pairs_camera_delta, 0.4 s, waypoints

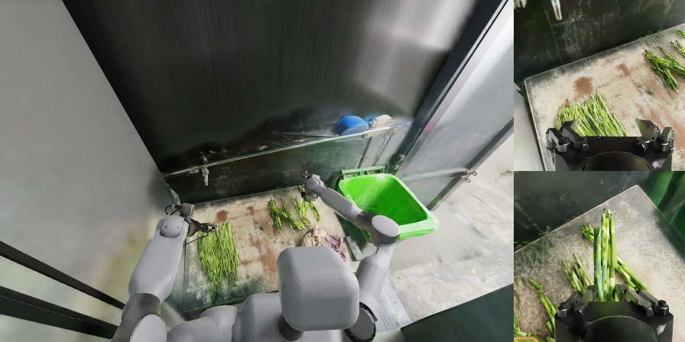R 319 183 1326, 9 35 93, 95 26 -19, 28. L -233 255 977, 18 19 96, 97 12 -20, 88. Camera 1210, -4 -68 -73

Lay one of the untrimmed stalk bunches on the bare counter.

R: position x=-94 y=+32 z=-6 rotation rx=+0.2 ry=-3.1 rz=-3.7 grip=-7
